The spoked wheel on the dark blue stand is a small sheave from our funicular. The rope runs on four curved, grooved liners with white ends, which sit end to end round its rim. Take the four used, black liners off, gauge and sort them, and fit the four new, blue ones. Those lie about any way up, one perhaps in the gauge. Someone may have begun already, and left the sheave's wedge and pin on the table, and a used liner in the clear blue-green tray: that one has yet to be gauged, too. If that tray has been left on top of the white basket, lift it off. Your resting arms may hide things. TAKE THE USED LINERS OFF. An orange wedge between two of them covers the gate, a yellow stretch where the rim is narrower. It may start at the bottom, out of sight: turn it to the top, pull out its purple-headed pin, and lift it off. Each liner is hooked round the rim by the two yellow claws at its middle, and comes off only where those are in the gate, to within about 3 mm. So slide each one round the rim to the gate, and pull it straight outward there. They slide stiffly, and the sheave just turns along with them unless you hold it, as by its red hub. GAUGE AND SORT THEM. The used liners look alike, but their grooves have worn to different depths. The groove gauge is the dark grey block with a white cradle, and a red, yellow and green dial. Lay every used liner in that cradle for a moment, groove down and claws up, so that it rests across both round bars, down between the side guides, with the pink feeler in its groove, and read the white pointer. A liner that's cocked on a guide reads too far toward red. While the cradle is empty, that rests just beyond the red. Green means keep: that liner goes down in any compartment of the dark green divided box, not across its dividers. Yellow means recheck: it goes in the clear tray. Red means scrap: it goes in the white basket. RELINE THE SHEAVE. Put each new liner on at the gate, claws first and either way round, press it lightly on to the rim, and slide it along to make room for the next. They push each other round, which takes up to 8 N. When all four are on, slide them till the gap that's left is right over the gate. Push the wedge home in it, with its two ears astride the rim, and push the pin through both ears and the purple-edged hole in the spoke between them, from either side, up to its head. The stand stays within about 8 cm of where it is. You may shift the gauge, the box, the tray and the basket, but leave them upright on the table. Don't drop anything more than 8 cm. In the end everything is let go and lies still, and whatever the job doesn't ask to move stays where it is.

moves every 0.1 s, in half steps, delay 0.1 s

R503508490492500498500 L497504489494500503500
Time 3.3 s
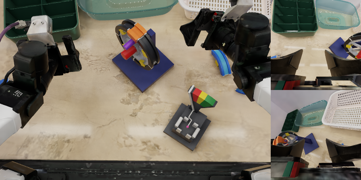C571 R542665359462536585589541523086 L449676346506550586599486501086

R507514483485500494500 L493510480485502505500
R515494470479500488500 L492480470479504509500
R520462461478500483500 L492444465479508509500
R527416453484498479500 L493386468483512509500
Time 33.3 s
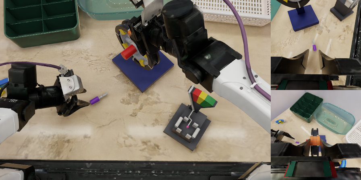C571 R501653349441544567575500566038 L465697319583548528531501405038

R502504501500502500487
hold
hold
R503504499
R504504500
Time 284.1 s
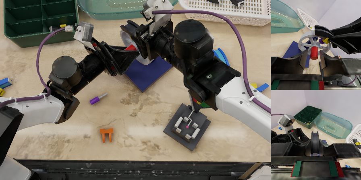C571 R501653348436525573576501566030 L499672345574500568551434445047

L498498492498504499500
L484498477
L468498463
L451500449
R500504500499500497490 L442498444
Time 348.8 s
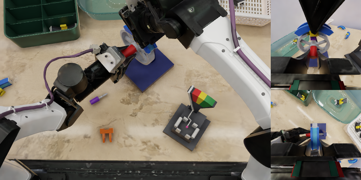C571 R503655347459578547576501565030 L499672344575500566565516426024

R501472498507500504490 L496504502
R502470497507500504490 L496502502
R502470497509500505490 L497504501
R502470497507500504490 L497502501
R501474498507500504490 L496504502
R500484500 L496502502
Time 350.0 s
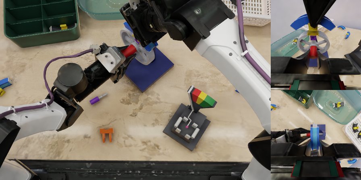C571 R503650346457576549576500565030 L499672344575500566565516426024

R499504502 L496504502
R499504502 L496502502
R499504502 L497504501
L497504501
R500506504 L497504501
R500506507499500502490 L497504501
R500510507 L496504502
R502514508 L497504501
R503516506 L496504502
R505518503 L497504501
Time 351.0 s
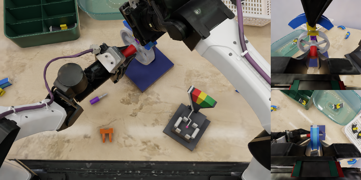C571 R503650347457575551576500565030 L499672344575500566565516426024

R506516501 L496502502
R506514501 L497502501
R506514501 L497504501
R507514500 L497504501
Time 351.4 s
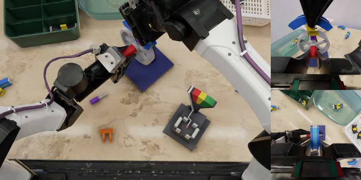C571 R503651347457574551576500565030 L499672344575500566565516426024

R505512499 L497504501
R503506499 L497502501
L496504502
L497504501
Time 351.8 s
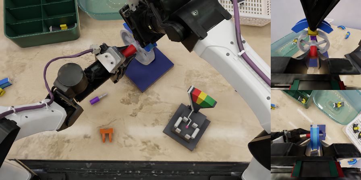C571 R503652347457576550576500565030 L499672344575500566565516426024

L496504502
L496504502
L497502501
L497502501
R497498501 L497504501
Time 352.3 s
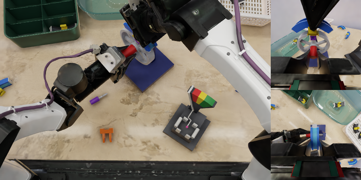C571 R503652347457576549576500565030 L499672344575500566565516426024

R498498503 L496504502
R498504503 L496504502
R500508504 L497504501
R501510503 L497502501
R501510503 L496504502
R500510500 L497504501
R501508498 L497502501
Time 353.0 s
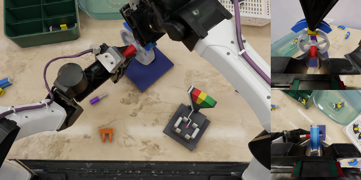C571 R503653347456575550576501566030 L499672344575500566565516426024

R503510499 L496502502
R504510498 L496504502
R502510497 L496502502
R502510497 L497502501
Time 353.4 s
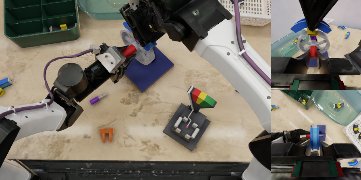C571 R503652347456575550576501566030 L499672344575500566565516426024

R504510498 L496502502
R504510498 L496504502
R504510498 L497502501
R502508497 L496502502
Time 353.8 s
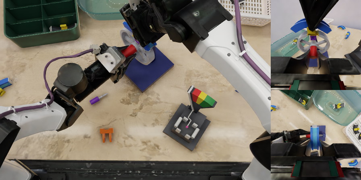C571 R503652347456574550576500566030 L499672344575500566565516426024

R502508497 L496504502
R503508499 L497504501
R503508499 L496502502
R503508495 L497502501
R504508493496500495490 L497502501
R502502492 L497504501
R501498491 L496504502
R500496493 L496502502
R501494494497500498490 L497502501
R501494498 L496502502
R501494498 L496504502
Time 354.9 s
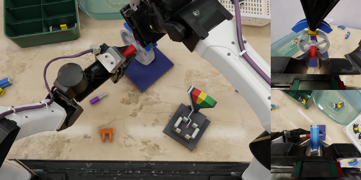C571 R503653347456575550576501566030 L499672344575500566565516426024

R499494497 L496504502
R499494497 L497502501
R499494497 L496502502
R499494497 L497504501
R498494499 L497504501
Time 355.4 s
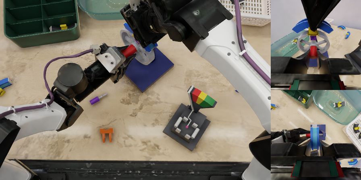C571 R503653347457576549576501566030 L499672344575500566565516426024

R497494501 L497502501
R498494503 L496504502
R498494503 L496502502
R497494505 L496504502
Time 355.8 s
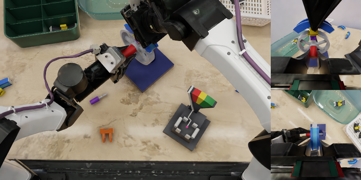C571 R504653346457576548576501566030 L499672344575500566565516426024

R498494503 L497504501
R498494503 L497502501
R496494502 L497502501
R494494503 L497502501
R494494503 L496502502
R495496501 L496504502
R495496501 L497504501
R495496501 L497502501
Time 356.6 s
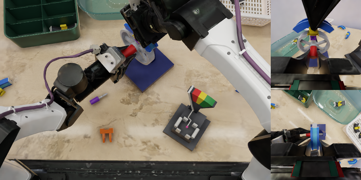C571 R504653347457576549576501565030 L499672344575500566565516426024

R495496501 L496504502
R495496501 L496502502
R496496502 L497502501
R496496502 L497502501
R496498502 L496502502
R497498501 L496504502
L497502501
L497502501
L496504502
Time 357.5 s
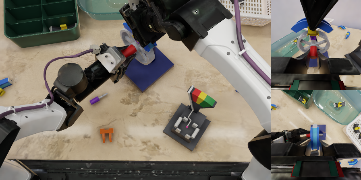C571 R503652347457576549576501565030 L499672344575500566565516426024

L497504501
L496502502
R503502502500500500490 L497502501
R504504505 L497502501
R504508505 L497504501
R507514504 L496502502
R508514502 L496504502
R509514501 L497502501
